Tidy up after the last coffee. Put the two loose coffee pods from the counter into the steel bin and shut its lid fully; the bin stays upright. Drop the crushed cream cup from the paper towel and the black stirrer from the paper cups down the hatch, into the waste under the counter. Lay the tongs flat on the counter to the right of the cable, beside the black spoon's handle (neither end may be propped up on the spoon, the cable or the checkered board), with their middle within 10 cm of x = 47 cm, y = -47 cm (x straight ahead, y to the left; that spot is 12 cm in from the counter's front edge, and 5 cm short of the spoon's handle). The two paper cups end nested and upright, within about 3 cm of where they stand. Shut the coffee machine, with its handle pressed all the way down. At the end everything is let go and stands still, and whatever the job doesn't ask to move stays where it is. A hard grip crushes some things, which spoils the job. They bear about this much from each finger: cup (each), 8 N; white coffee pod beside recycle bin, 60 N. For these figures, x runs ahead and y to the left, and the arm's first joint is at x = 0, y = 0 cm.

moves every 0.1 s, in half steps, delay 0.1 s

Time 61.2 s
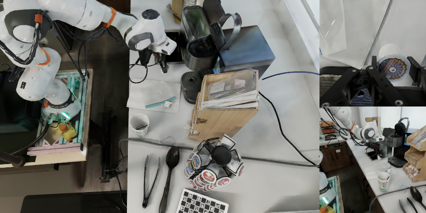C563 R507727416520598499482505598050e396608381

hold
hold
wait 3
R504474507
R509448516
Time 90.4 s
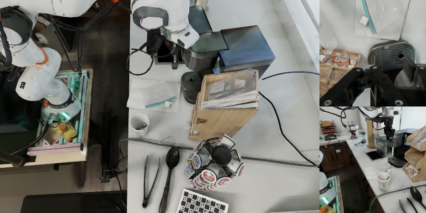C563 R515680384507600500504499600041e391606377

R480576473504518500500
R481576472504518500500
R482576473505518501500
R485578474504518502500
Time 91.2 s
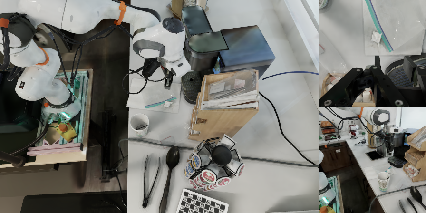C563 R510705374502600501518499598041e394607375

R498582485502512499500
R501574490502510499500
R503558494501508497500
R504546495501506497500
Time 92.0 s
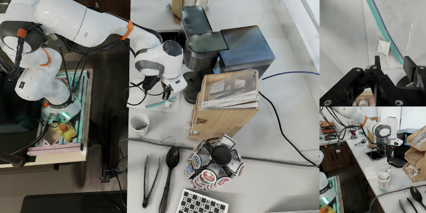C563 R509724371500600503523498597041e400609373

R505514497
R505514497
R505516497
R505518497
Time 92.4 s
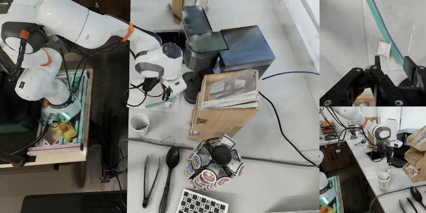C563 R509726371500600503523497597041e401610372

R505512497
R505506497
R505500497
R505498497
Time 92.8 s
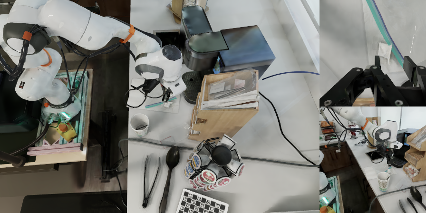C563 R509729371500600503523497597041e402610372

R503498498
hold
hold
hold
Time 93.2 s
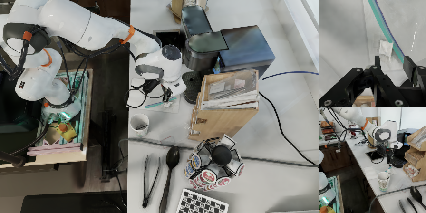C563 R510729371501600502524498597041e402610372

R499496503
hold
hold
hold
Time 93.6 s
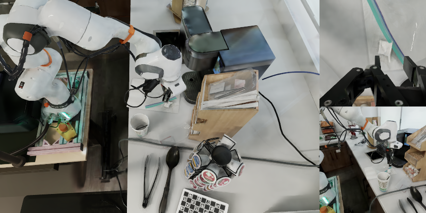C563 R510729371502600502524498597041e402610372

hold
hold
hold
hold
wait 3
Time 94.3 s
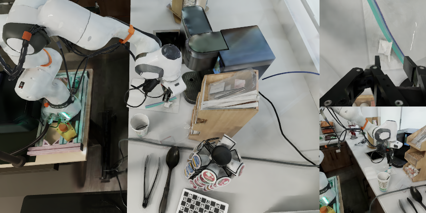C563 R510728371502600502524498597041e402610372

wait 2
R499524498501514506500
R503546498503526510500
R505570497504528511500
R508590498504524511500
R513592499504516507500
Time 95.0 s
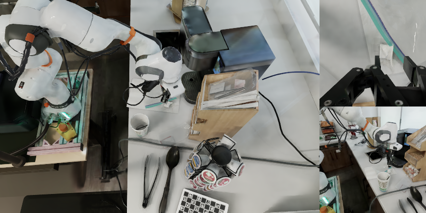C563 R508732371499600503534498594041e404611372

R518588499504510502500
R521570500
R518556499
R515536498
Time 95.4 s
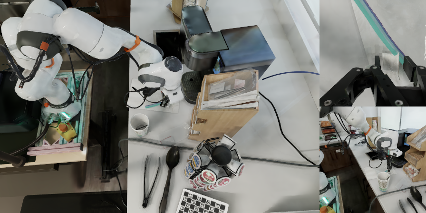C563 R508743371497600505538497592041e410614370

R515522498
R515514498
R514512496
R514512496
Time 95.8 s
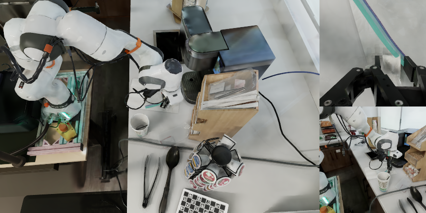C563 R508746371497600505539497592041e411615369

R514512496
R512512497500500500482
R512510500498500501482
R511506503498500501485
R509502504
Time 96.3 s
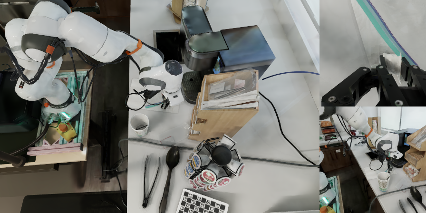C563 R509747371497600505539497592025e412616369

R505500504
hold
R497498499
R496498498
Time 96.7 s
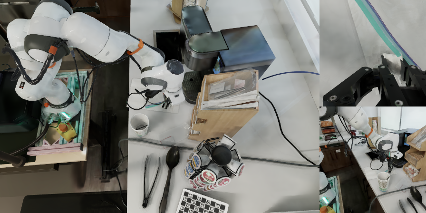C563 R511747371497600504539497592023e413616369

R495498499
R496498500
R496498500
R497474499
R497450499
R498426497
R496408498
R494404497
R491408501
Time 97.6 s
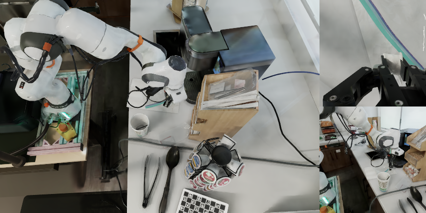C563 R512739370497600503539498592023e411615370

R489436502
R489462504
R488484507
R489494509505500501500
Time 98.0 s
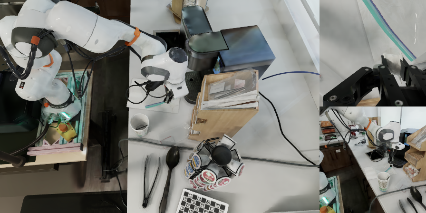C563 R512730369497600502539499592023e407612371

R491496508505500501500
R491494508505500501500
R493494504
R495494503
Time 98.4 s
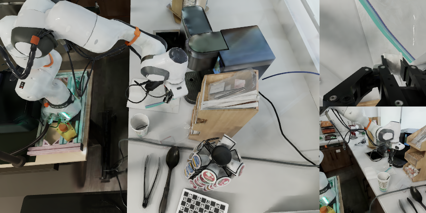C563 R511730370496600503540498592023e407612371

R496496500
R496498498
hold
hold
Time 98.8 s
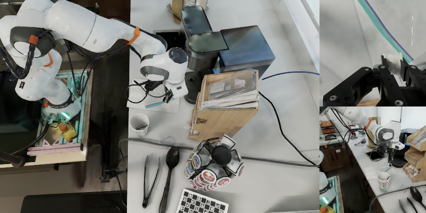C563 R511729370496600504539497592023e406612371

R497502502
hold
hold
hold
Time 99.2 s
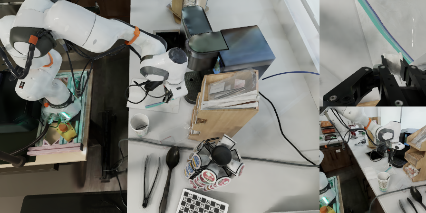C563 R511730370496600504539497592023e406612371

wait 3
R499484519
R498468540501498497500
R495456563501496497500
R489448578499492498500
R485454585498490497500
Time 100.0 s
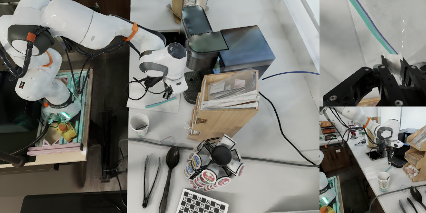C563 R511726376498600505537496593023e404611372

R482462589497486495500
R480474590499482494500
R480482590498480492500
R483490591499476491500
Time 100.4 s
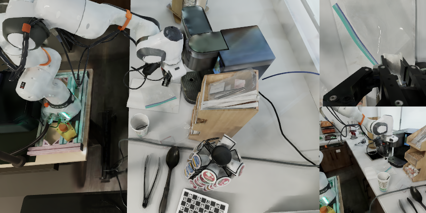C563 R509720389500600505528496596023e399609376

R489496592498474489500
R495502591497474488500
R497508592499474487500
R503514589497474488500
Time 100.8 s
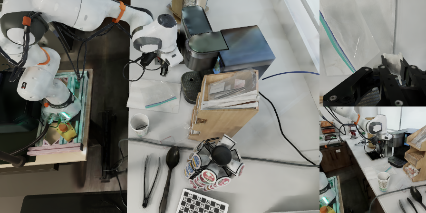C563 R506719403503600505516495599023e396608379

R506518587497474488500
R510524585496476489500
R517530585497478490500
R522538586497478490500
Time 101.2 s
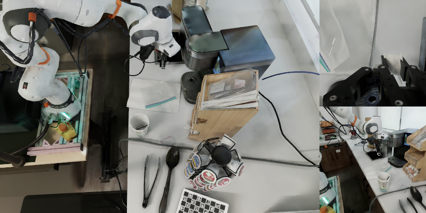C563 R505721416507600505504494600023e396608381

R528544588498482492500
R531548590498482492500
R535548593498486492500
R539546595498486492500
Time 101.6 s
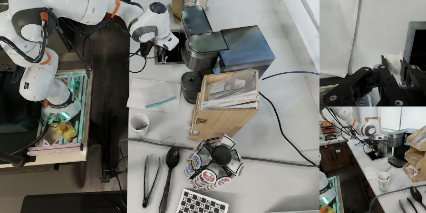C563 R504725428509599506493495600023e400609383

R543544598499486491500
R544544600499486491500
R542546601500488493500
R541546599500488493500
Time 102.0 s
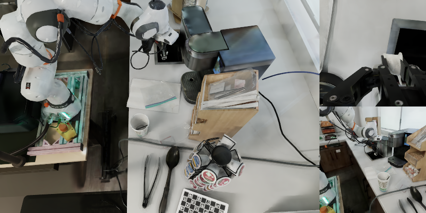C563 R506730440512599506485496599023e406612385

R541544592499490494500
R540538576499492494500
R538534566499494494500
R535530556499494494500
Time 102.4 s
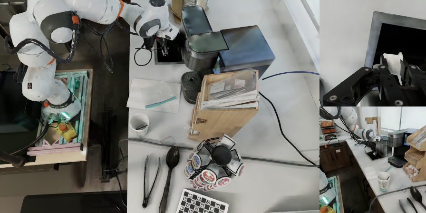C563 R507735451513599507479496598023e412616388

R533526550499496494500
R532524544500496496500
R530522536
R530520531
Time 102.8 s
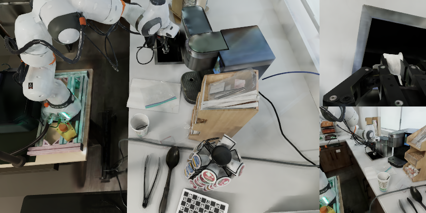C563 R508737456514599507476496597023e415618390

R530520531499498494500
R528522532499498494500
R527522535
R525522532
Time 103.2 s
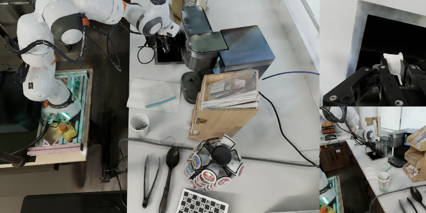C563 R509738459514599508474496596023e416619391

R527520526498500497521
R525516520498500497521
R525516516498502497518
R524514514498502497508
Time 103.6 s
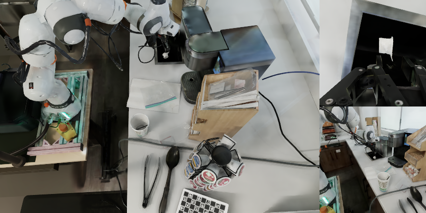C563 R509739461514599508473496596040e417620391

R524514514
R520514514
R515512510
R507506505
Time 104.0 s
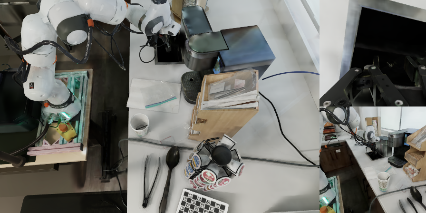C563 R511740462516598507474497596044e419622392

R504500500
R501496497
R498494497
R496496498
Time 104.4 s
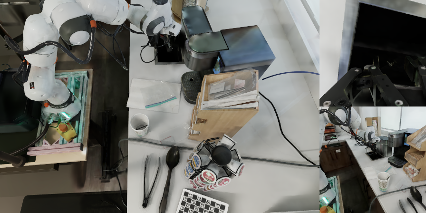C563 R513741463516598507474497597044e420623393

R496496498
R496498498
R496498498
R496498498
R496498498
R496498498
R496498498
R496498498
R496498498
R496498498
R495498499
R494498497
R494500497
R496500498
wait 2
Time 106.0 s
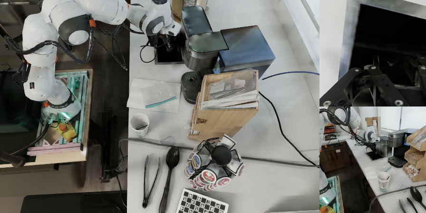C563 R512740462516598507474497597044e419622393

hold
hold
R494486478500502500470
R491472457500504500470
R485458435501506502474
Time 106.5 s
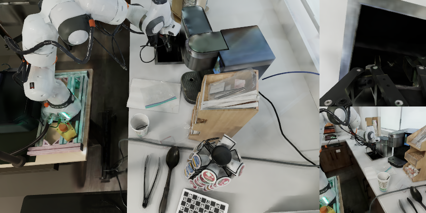C563 R512740461516598507474498597035e419622392

R480448421502508503484
R474444418501506506495
R467444420501506506500
R464446422500504507500
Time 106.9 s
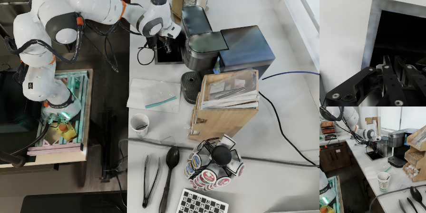C563 R512733451517598506480498598014e413617389

R462446423500504507500
R462448423500504507500
R464450422501504506500
R466452421501504506500
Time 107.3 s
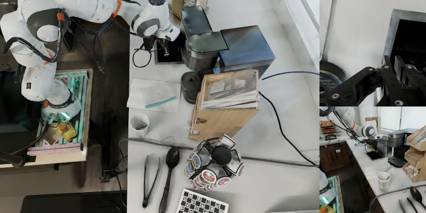C563 R509726439516599504484498599014e404611385

R465454419502504508500
R465456419502504508500
R466458418501504506500
R467462415501504506500
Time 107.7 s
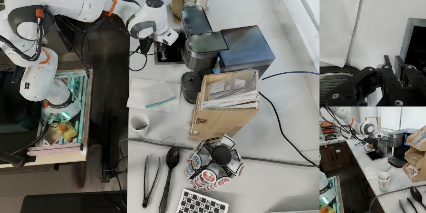C563 R505720426514599504489498599014e395608383

R465466416501504506500
R465468416501504506500
R466470418501504506500
R466474418504504507500
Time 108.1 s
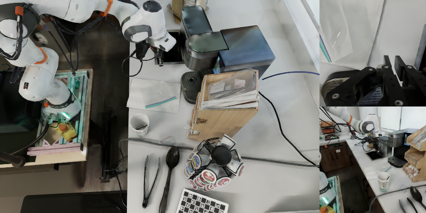C563 R501715413512599502493499600014e388605382

R466476418504504507500
R468478417504504507500
R468480417503504505500
R469480419503504505500
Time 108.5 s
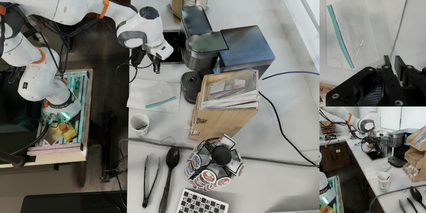C563 R497713399510599501498499600014e381604381

R470480420503504505500
R470480420505504504500
R470480420505504504500
R470480420505504504500
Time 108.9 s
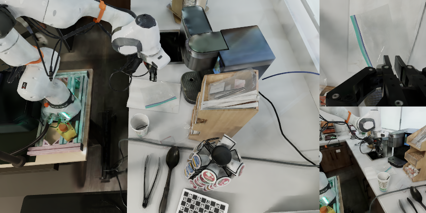C563 R493711386508600500503500600014e376603380

R470480420504504507500
R473480421504504507500
R475480420505504504500
R476480419505504504500
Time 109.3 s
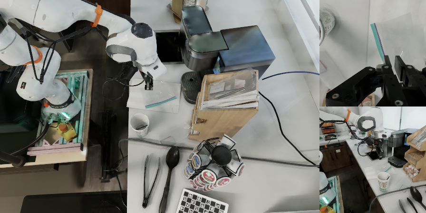C563 R489709372506600500508500600014e372603379

R474480418503502505500
R474480418503502505500
R475480417502502503500
R476480415500504504500
